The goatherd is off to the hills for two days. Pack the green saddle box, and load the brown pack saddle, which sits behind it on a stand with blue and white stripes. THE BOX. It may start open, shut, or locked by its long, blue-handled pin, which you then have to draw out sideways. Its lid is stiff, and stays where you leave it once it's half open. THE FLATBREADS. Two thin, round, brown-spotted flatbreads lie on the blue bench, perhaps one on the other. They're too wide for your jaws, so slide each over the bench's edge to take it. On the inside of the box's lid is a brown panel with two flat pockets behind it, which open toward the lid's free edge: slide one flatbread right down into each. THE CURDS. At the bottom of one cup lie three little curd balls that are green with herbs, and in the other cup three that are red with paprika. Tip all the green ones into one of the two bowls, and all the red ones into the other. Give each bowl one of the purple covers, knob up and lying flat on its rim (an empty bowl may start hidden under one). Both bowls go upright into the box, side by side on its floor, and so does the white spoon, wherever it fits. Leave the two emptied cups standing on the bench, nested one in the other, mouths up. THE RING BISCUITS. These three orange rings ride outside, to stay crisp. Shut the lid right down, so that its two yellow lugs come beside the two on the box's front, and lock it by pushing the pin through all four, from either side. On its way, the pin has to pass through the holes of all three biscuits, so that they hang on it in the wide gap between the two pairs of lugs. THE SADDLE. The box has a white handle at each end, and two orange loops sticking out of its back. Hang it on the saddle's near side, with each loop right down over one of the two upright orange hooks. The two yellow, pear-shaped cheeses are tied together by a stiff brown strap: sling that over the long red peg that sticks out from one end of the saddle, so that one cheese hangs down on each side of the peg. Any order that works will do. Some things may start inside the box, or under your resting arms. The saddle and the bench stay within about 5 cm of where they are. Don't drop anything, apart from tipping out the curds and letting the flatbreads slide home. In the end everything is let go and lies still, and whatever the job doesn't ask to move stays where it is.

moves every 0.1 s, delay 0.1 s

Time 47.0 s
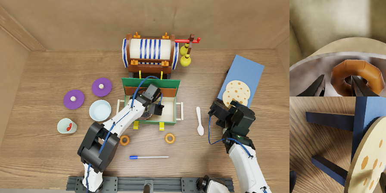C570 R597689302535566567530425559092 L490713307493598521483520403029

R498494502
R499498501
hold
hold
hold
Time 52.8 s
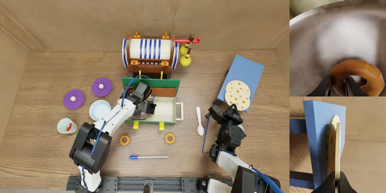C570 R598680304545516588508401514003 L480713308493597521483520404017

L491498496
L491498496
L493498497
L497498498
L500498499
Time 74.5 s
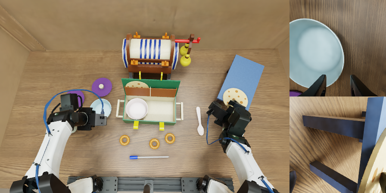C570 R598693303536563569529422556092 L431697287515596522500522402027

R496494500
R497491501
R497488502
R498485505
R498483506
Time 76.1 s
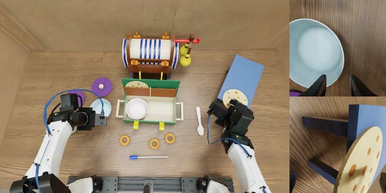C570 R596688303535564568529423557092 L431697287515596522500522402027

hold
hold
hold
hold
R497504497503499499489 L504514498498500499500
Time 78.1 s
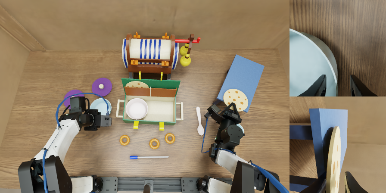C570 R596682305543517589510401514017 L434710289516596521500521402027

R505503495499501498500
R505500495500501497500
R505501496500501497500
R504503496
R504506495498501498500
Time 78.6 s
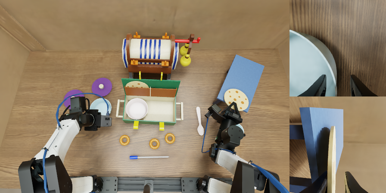C570 R597680305543514589509401511017 L434710288516596521500521402027

R504507495497501498484
R504508495497501499484
R504508495497501499500
R502508496497501499500
R500508496
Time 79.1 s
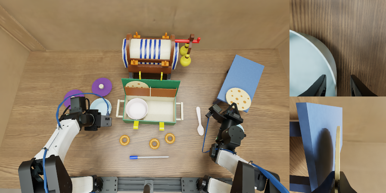C570 R598679305544513589508401511003 L434710288516596521500521402027

R500507496
R500504497
R500502499
hold
hold
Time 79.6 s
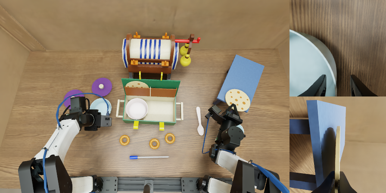C570 R598681304544515588507401513003 L434710288516596521500521402027

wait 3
R496486501502498500498 L500500500500500500473
R491472502504496500498 L500500500500500500473
R489461503506496500498 L500500500500500500493
R483456505505493503498
R476456507502489507498
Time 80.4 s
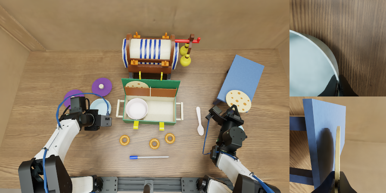C570 R597679302544519588508402517003 L434710288516596521500521402003

R468455507501486511498
R462455509501483513498
R458459508500482515498
R456463507498481517498
R454463506497481518498
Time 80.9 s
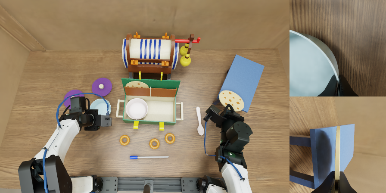C570 R587673301528538588519408534003 L434710288516596521500521402003

R453462506497481519498
R453465506497481519498
R454469505495482519498
R452470503494481520498
R451470503493481520498
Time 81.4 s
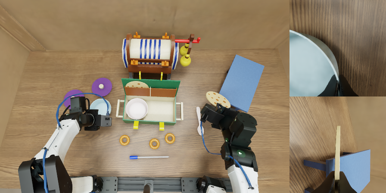C570 R573667300502556583530421553003 L434710288516596521500521402003

R450468502494481521498
R450468501494481521498
R450468501493481521498
R451469501492481521498
R452469503493481522498
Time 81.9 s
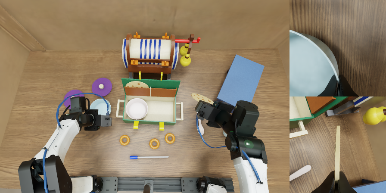C570 R558662300473567569533439572003 L434710288516596521500521402003

R453469504492481522498
R453470506492481522498
R454470508492481522498
R455470511492482522498
R457470513491482522498
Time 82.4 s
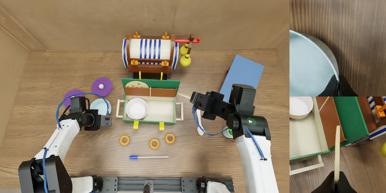C570 R545657303446568549529460587003 L434710288516596521500521402003

R458470516491481523498
R459470518492481523498
R460470519493480524498
R461469518494481523498
R470472513498485519498
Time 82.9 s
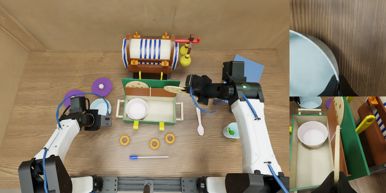C570 R533653312424561524519485597003 L434710288516596521500521402003

R473474511500487517498
R475475509500488516498
R476477511500488516498
R480481507500491514498
R485485506502493511498
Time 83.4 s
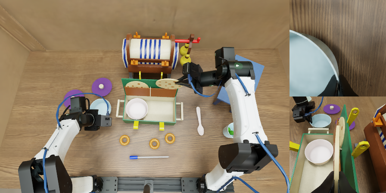C570 R526650318414551509508495600003 L434710288516596521500521402003

R488487503502495510498
R489489503502496509498
R490493503501497508498
R491493504500497508498
R492493503500497508498
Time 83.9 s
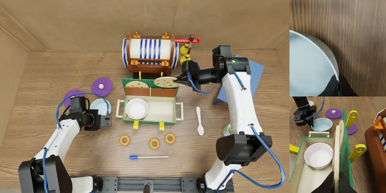C570 R525651320412547506505496600003 L434710288516596521500521402003

R492491503501497508498
R492489501501497507498
R492486500502498507498
R493486500502498506498
R493486498502498506498
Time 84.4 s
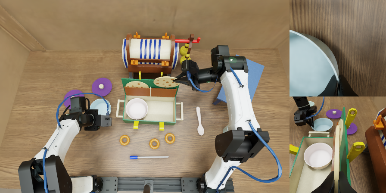C570 R525653321411546505504498600003 L434710288516596521500521402003

R493486499502498506498
R493488499501499506498
R494492499501499504498
R496496499
R498498499
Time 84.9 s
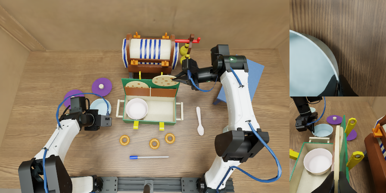C570 R524649321409541504503496600003 L434710288516596521500521402003

hold
hold
hold
R500507504
R500513508500500498498
R500516504
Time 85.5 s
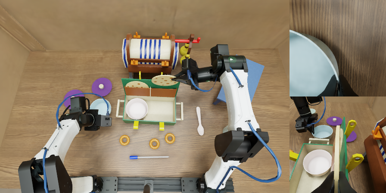C570 R523649322409541505503495600003 L434710288516596521500521402003

R500517499
R501517497
R502516495497500498498
R502512495
R502512495
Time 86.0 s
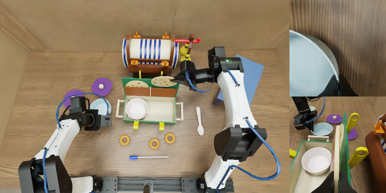C570 R523654322409540504502496600003 L434710288516596521500521402003

R502512494
R502511493
R502509495
R501507496502500499498
R501507496
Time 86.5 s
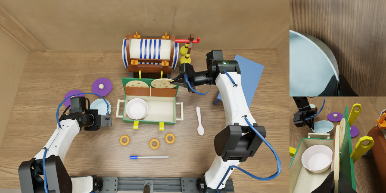C570 R523659322408540503503498600003 L434710288516596521500521402003

R501506497
R501506497500500498514
R501506497500500498509
R501506497500500498505
R501505496
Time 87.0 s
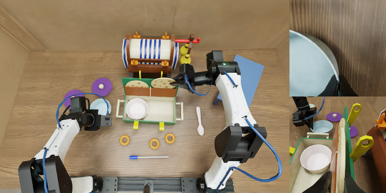C570 R523659322408540504503496600013 L434710288516596521500521402003

R501503496
R501501497
R501499498
R501496499
R501493500
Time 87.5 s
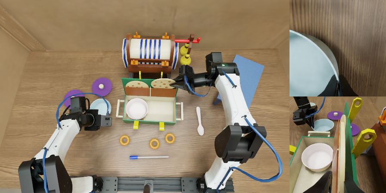C570 R523661321409541503503498600013 L434710288516596521500521402003

R510485500502500500509
R519477500502501500509
R517479504505501500505
R513488509506501501500
R507496507503501501500
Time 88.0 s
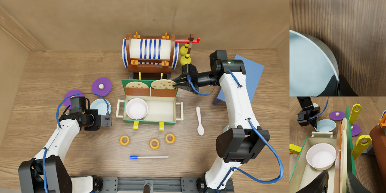C570 R525656319409542503502498600021 L434710288516596521500521402003

R505497506
R505498506
R505498506
R504499505
R503502504
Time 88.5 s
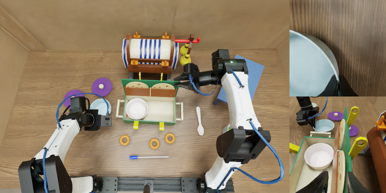C570 R526655320409542504502495600021 L434710288516596521500521402003

R501503503
R500503502
R500503502
hold
hold
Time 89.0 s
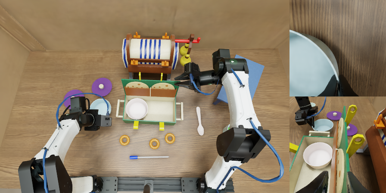C570 R527655321409542505503495600021 L434710288516596521500521402003

hold
hold
hold
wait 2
R509505489498504500508 L499493503502500501498
R518509478497509501508 L499486506503500501498
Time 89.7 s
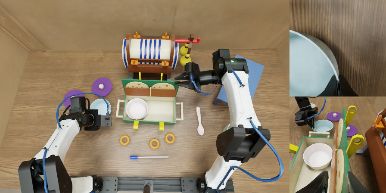C570 R527656321409541505503496600023 L434710288516596521500521402003

R525511467494513501500 L498480510505500501498
R520498469495511501500 L498478512506500501498
R520496472498512501507 L499466515507501501498
R523504474500514501507 L501453518509503502498
R527509471499516501500 L502445523512504502498
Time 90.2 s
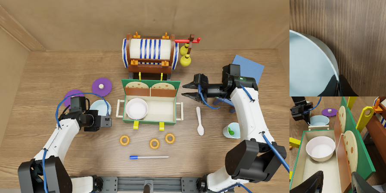C570 R537661312410540517518497598033 L434708286516597517499517401003

R528509471498516502508 L507441522512507502498
R526508471498515502508 L512442519509511502498
R526510471498515502500 L517441517508514502498
R516506479498511502500 L511454517509511502498
R517506479499511501508 L512455515509512502498
